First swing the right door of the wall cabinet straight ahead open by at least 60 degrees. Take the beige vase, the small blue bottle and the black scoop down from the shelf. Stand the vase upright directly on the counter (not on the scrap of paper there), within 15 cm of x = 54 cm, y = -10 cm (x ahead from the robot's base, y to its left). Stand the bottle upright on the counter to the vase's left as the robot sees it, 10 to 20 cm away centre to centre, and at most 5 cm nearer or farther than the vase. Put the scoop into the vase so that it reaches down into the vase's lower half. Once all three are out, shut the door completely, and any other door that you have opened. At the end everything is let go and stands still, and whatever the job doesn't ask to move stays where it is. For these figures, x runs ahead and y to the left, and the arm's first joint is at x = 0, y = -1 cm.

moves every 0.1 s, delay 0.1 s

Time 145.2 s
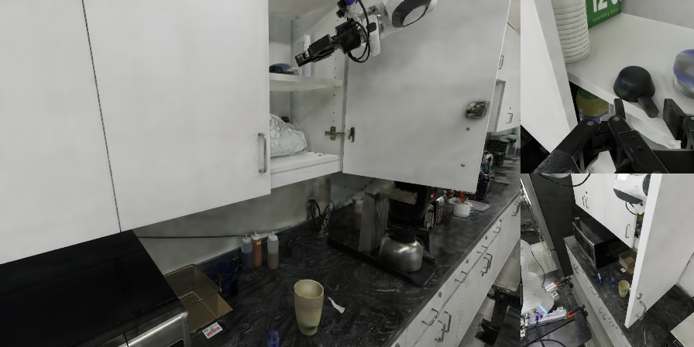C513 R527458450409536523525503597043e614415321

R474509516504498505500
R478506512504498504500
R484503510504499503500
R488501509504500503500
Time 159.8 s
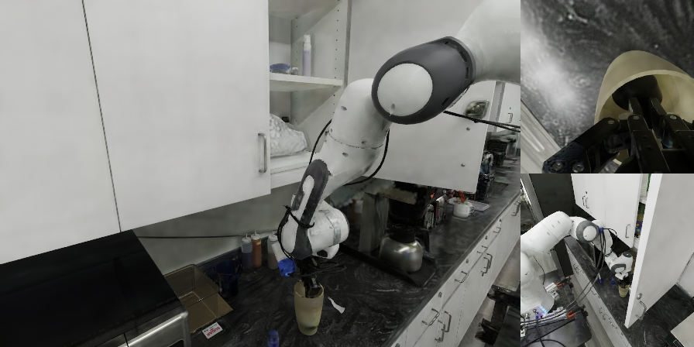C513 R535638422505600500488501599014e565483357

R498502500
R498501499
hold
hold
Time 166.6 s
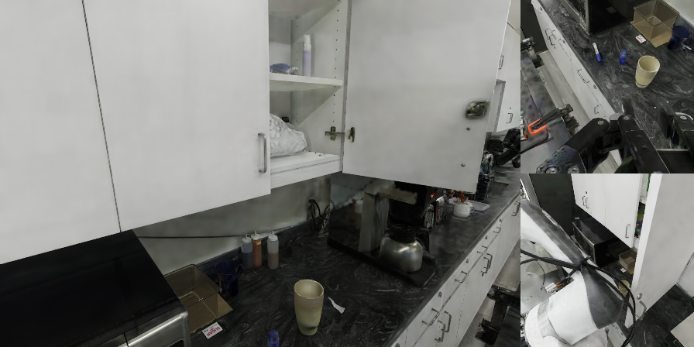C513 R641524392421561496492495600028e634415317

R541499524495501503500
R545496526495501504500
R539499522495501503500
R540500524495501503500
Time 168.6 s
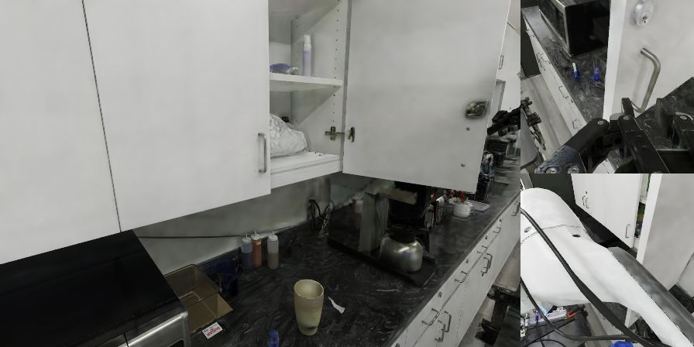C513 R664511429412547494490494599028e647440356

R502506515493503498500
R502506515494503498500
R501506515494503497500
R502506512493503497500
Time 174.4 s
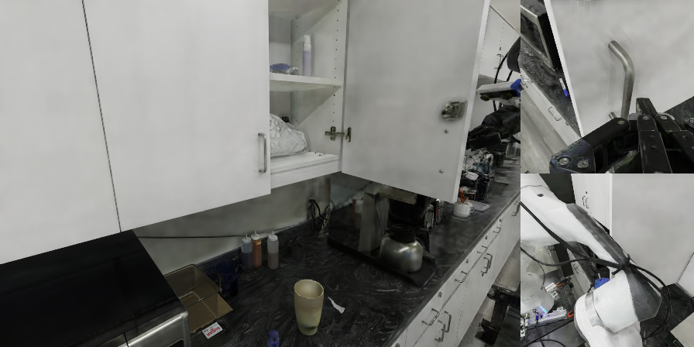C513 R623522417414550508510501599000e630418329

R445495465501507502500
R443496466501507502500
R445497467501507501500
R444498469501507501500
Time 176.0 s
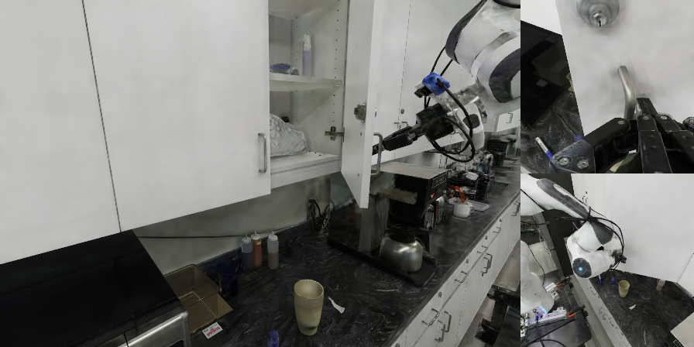C513 R567519410420548536541501591000e628412298

R450507494501503498500
R451510495500501498500
R449512498500501497500
R448512501500501497500
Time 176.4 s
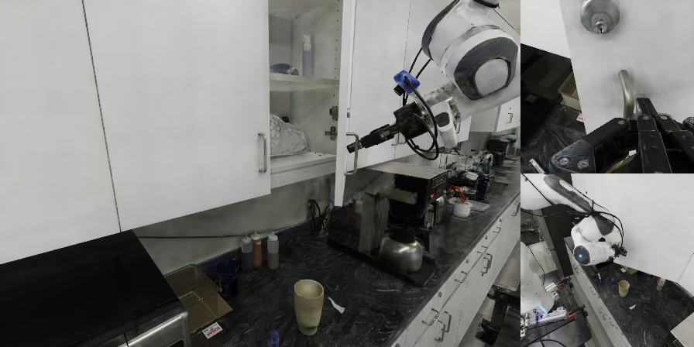C513 R554518413423547543549502587000e625412301

R449512502501501497500
R449512505501502497500
R449512508501502496500
R451512508501502496500
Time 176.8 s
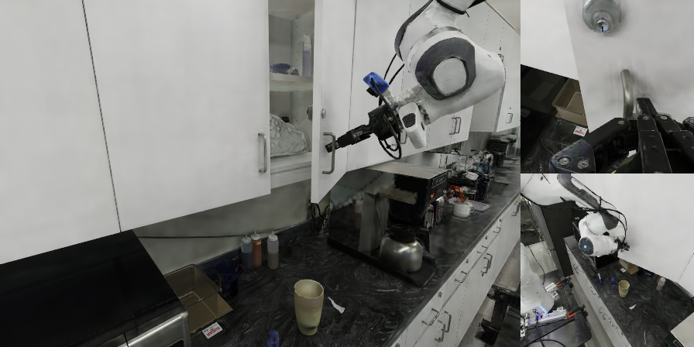C513 R542518418425546548555503584000e618412308

R451512511501502496500
R451512514501502496500
R459512509501501495500
R463513509501500495500
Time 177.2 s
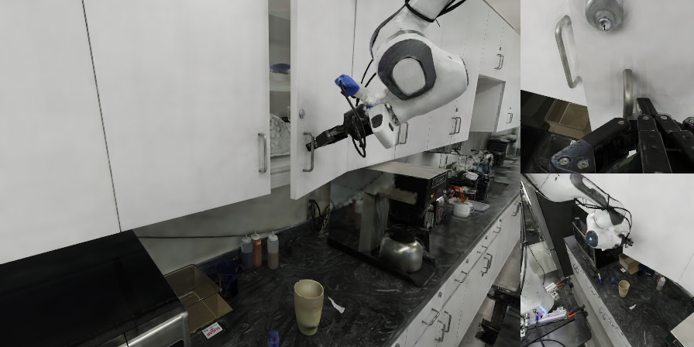C513 R531518425428546552560503580000e611414315

R466513507501500495500
R474513502501499495500
R476512501501499495500
R478512500501499494500
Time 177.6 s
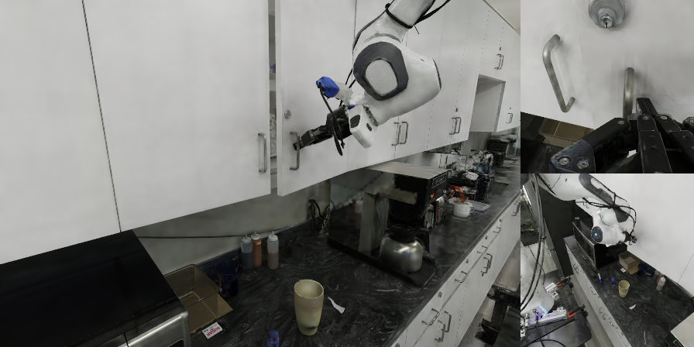C513 R524518431430546555563504578000e606416321

R479512499501499494500
R482512497501498494500
R483512495501498495500
R485512494501498495500
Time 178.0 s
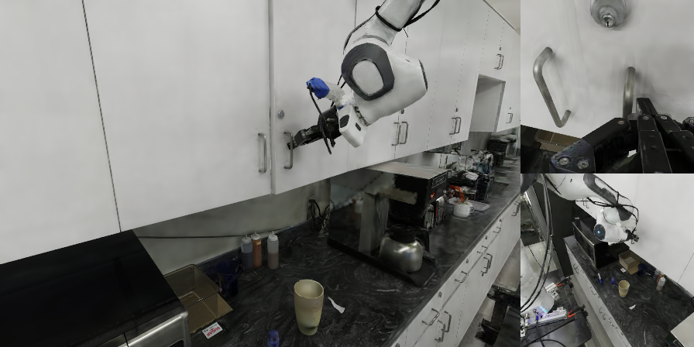C513 R520518435431546556565503576000e603418324

R485512494501498495500
R485512493501498494500
R487512492501498494500
R488512491501497494500
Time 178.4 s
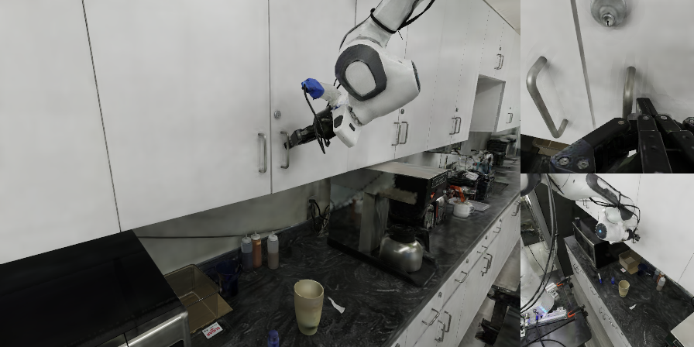C513 R518518437432546558566504575000e601419326

R488512490501497494500
R489512489501497494500
R491512488501497494500
R492512487501496495500
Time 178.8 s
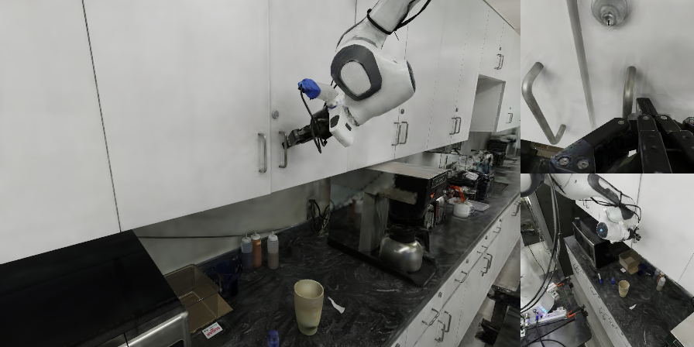C513 R517518438433546558567504574000e600419326

R492512486501496495500
R493512485501496495500
R493512485501496495500
R493512485500497495500
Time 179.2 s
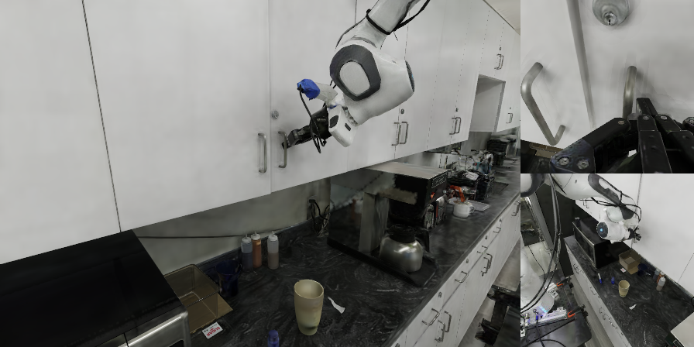C513 R517518438433546558567502575000e600419327

R492511486500497496500
R491509487499497498500
R491508488499497499500
R491507488
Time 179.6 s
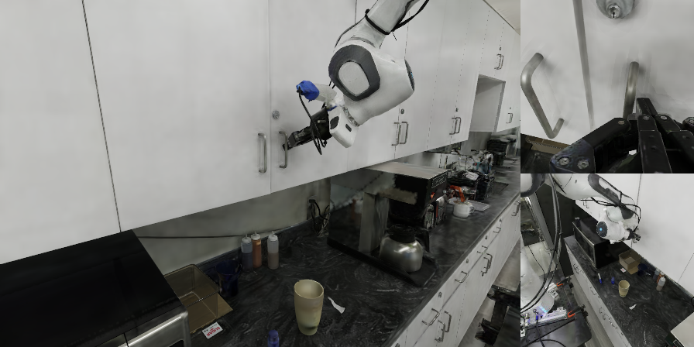C513 R517519438434548558566500575000e600419327

R490506488
R490506488
R490506488
R490506488
R490506488
R490506488
R490506488
R490506488
R495505493
R499504496
R502503499
R504503501
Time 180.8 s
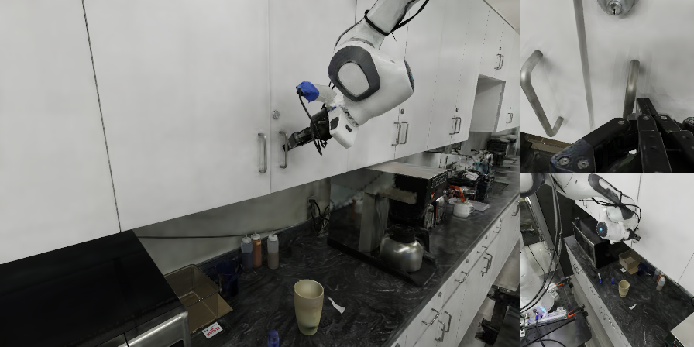C513 R517520438434548558566499575000e600420327

R504501501
R503500504
R503499507
R501498508
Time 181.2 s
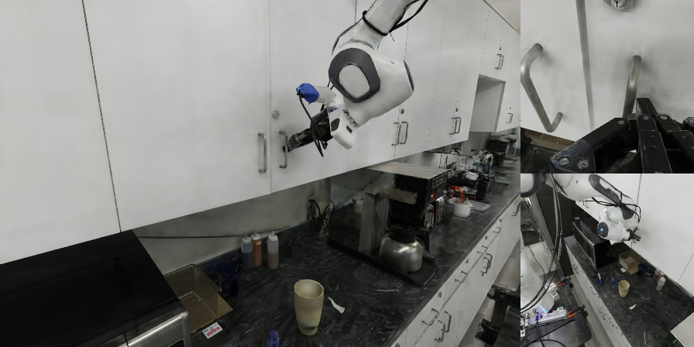C513 R517521438434549557564498576000e599420327

R500498510
R500498511
R499498511
R500497510
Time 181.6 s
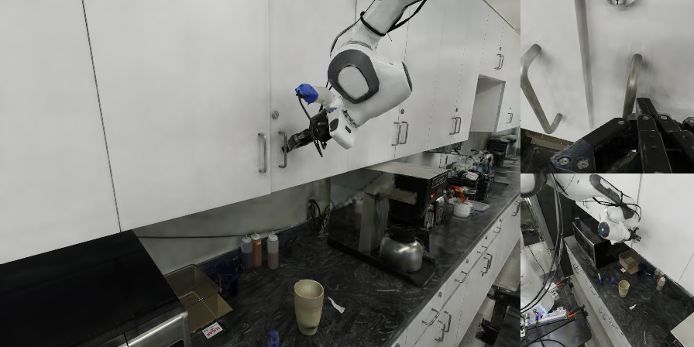C513 R517521438434549556564499577000e599420328

R502497509
R503497508
R503496508
R503496508
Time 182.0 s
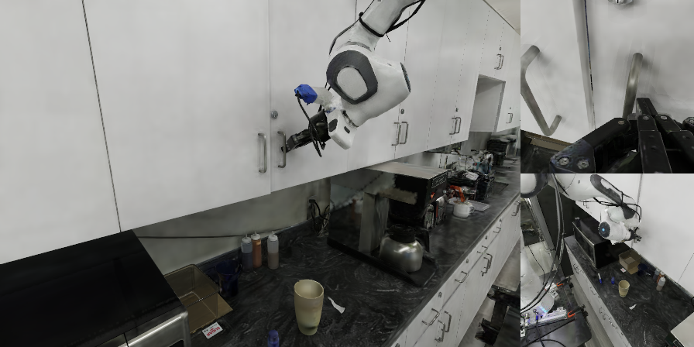C513 R516521439434550556564499577000e598420328

R503496508
R503496508
R503496508
R503496508
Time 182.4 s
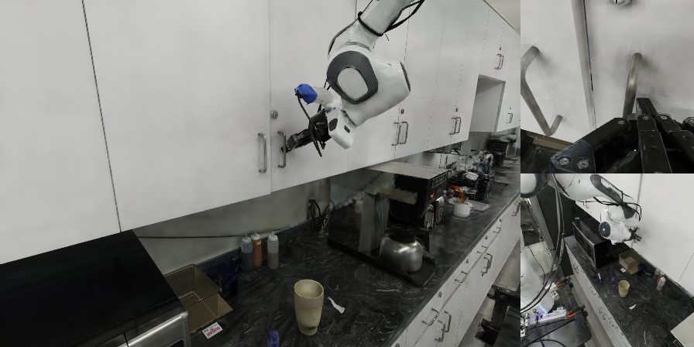C513 R516521439433550555564500577000e598420328

R503496508
R503496508
R503496508
R503496508
R510492503
R516487499
R527479491
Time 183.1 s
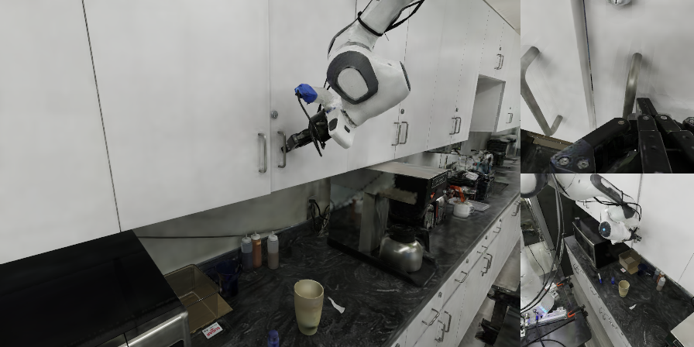C513 R516521439433550555564500577000e599420328

R537471484
R548460475
R556452468
R560448464
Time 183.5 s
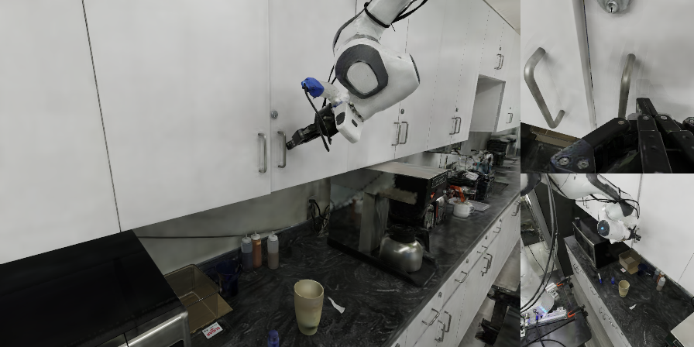C513 R521517436433550554563500578000e603418324

R550460470
R550462469
R545470473
R543474475
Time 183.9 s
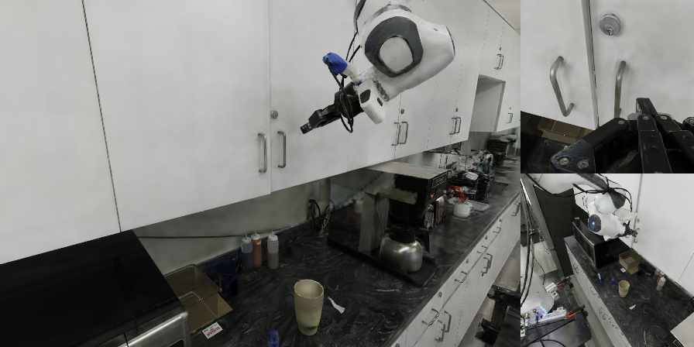C513 R530505429432549555563500578000e613413312

R535481482500503500540
R528487487500503500540
R523493491500503500540
R520497494500503500540
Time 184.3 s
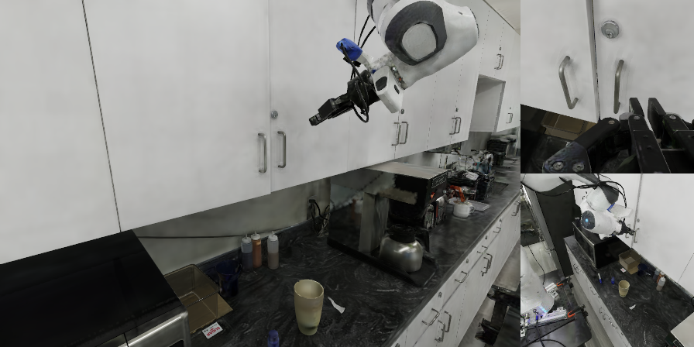C513 R535500425432549555563500578018e619412305

R519498496500503499540
R518497497500503500540
R515495497501502500540
R511495498501501500537
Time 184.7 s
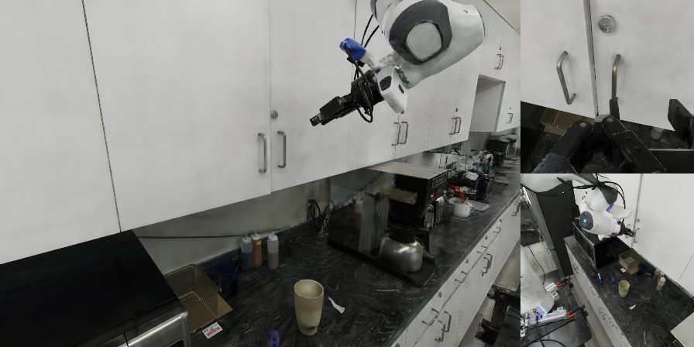C513 R538501424433549555564500577056e620412304

R506496498501501500527
R502499499501500500517
R500501501500500500508
R499502502
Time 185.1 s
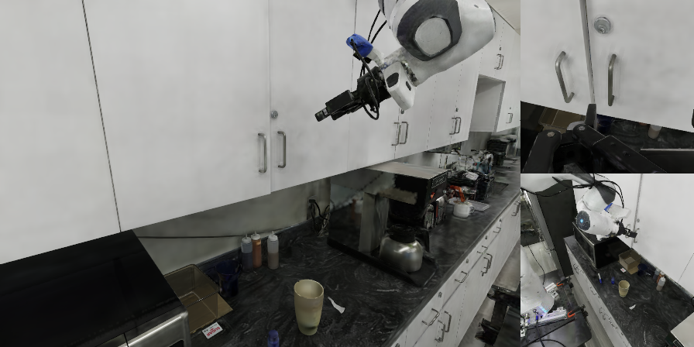C513 R540499423433549556565500576089e622412301

R498502502
R498502502
R498502502
R498502502
R498502502
R498502502
R498501502
R498500503
R498499503
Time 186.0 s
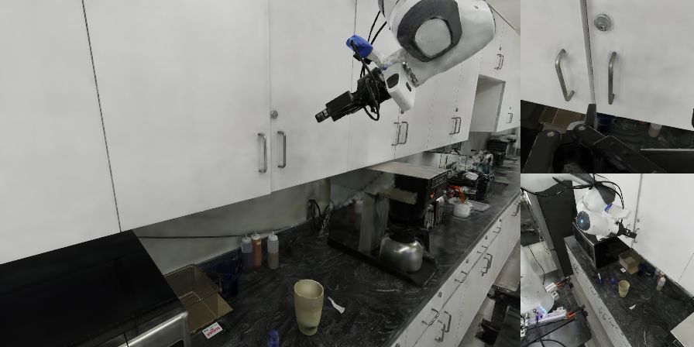C513 R540500423433549556565500576089e622412302

R498498503
R498498502
R499499502
hold
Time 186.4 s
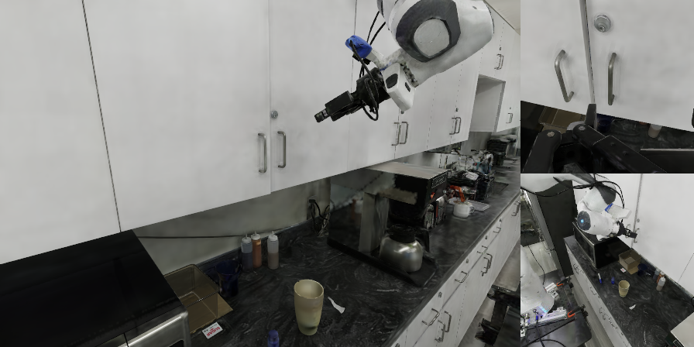C513 R540500423433549556565500576089e622412302

hold
hold
hold
hold
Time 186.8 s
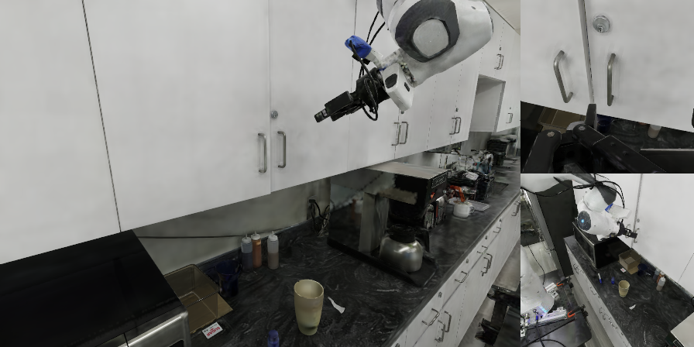C513 R540500423433549556565500576089e621412302

hold
hold
hold
hold
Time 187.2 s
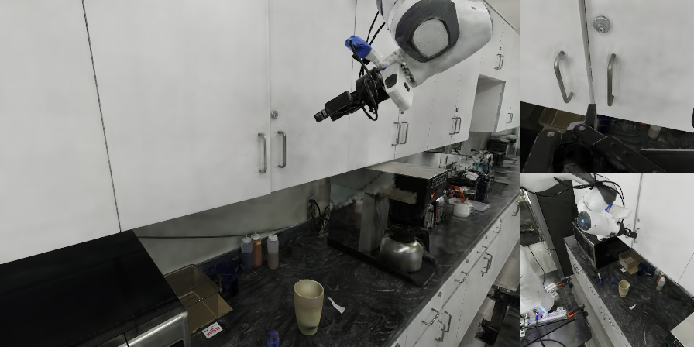C513 R540500423433549556565500576089e621412302

hold
hold
hold
hold
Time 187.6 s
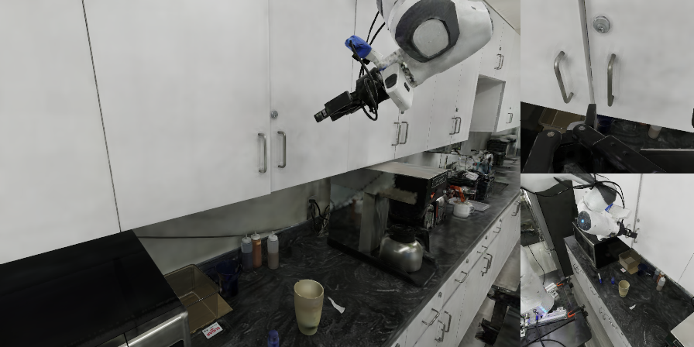C513 R540500423433549556565500576089e621412302

done
